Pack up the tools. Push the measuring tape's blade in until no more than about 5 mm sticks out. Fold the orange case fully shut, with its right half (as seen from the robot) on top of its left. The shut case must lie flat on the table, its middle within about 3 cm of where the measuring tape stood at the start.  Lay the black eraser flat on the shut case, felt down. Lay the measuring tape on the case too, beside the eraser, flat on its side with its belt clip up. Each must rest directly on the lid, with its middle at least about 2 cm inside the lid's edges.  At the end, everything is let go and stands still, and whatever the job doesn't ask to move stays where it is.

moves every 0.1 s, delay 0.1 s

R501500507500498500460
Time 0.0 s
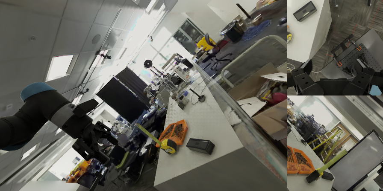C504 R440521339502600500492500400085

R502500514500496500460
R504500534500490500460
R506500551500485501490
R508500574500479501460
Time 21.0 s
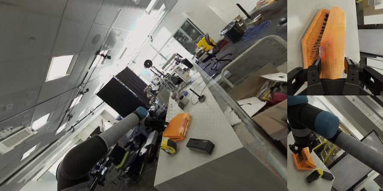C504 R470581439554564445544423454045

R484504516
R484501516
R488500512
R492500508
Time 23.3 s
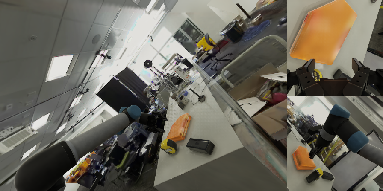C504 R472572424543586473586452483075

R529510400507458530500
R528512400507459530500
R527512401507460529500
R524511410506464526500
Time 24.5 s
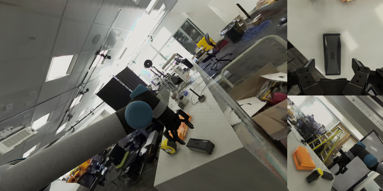C504 R486578375500600499588500547075

R500498498
R499499498
hold
hold
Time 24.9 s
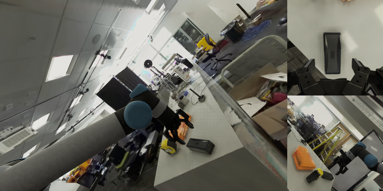C504 R486578375500600500588500547075

hold
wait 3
R500506500
R500512500
R500524499
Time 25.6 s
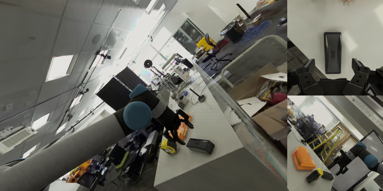C504 R486578374500600500588500547075

R499535499
R499541499
R499544499
R500540499
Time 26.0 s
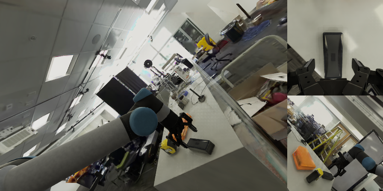C504 R486584374501600500588499547075

R500536499
R500526499
R500518499
R500511499
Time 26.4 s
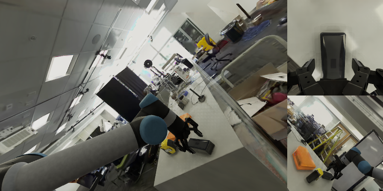C504 R486592374501600500588499547075

R500507499
R500504500
hold
hold
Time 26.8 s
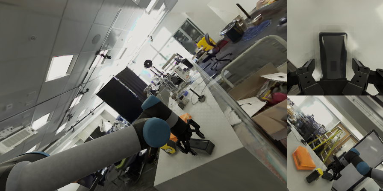C504 R486595374500600500588500547075

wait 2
R500498500
R500498500
R501498500
R501498500
R501498501
R501498501
R501498500500500500460
R500498500500500500460
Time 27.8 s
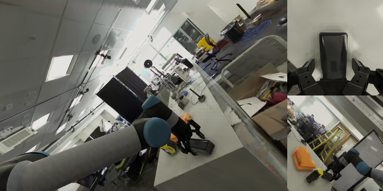C504 R486595374500600500588500547075

R500499500500500500460
hold
R500500500500500500460
R500500500500500500460
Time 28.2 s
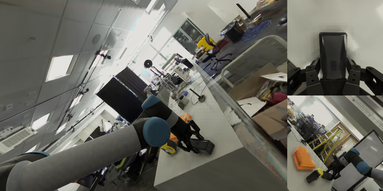C504 R486595374500600500588500547048

R500501500500500500460
R500501500500500500460
R500501500500500500460
hold
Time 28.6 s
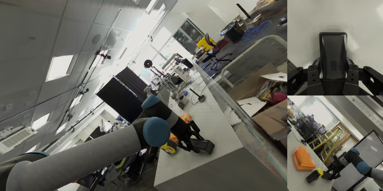C504 R486594374500600500588500547044

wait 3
R499493500
R499486500
R499465500
R500446501
R496437512500498500490
R493434522500497500490
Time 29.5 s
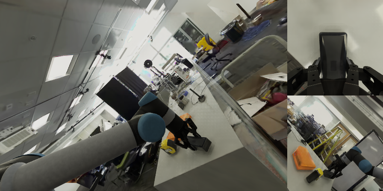C504 R486588374500600500588500547044

R485448546500493500490
R478463567500490500490
R472477586500487500490
R468488598500485500490
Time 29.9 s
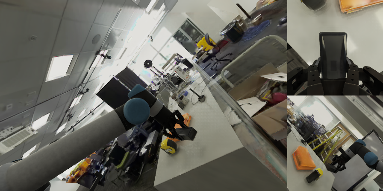C504 R483575383500600500586500552044

R466494604500484500490
R465498607500484500490
R468504595500486500490
R472509583500488500490
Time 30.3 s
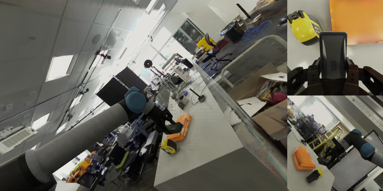C504 R476573407500600500578500562044

R479521559500491500490
R486531539500494501490
R492534522500497501490
R496534512
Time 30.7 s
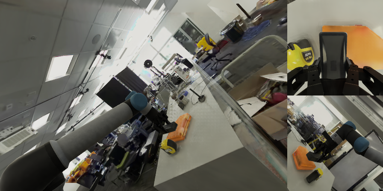C504 R470577423500600500573500569044

R497529506
R498525503
R498518501
R498512500
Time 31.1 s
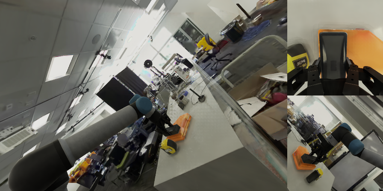C504 R470583425500600500572500569044

R498508500
R498505500
R498504500
R498503500
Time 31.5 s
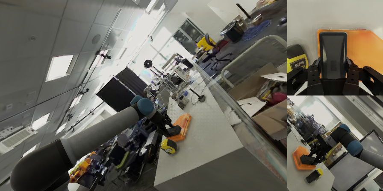C504 R470585426500600500572500569044

R498503500
R498503500
R498503500
R498503500
R498503500
R498503500
R498503500
R498503500
R498503500499500500518
R498503500499500500518
R498503500499500500518
R498503500500500500518
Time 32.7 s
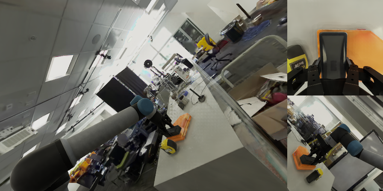C504 R470585426500600500572500569044

R498503499500500501518
R499502499500500501505
hold
hold
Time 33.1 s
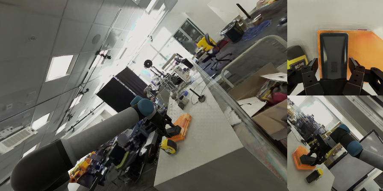C504 R469586426500600500572500569062

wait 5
R501492501
R501485501
R500465500
R499447500501501499500
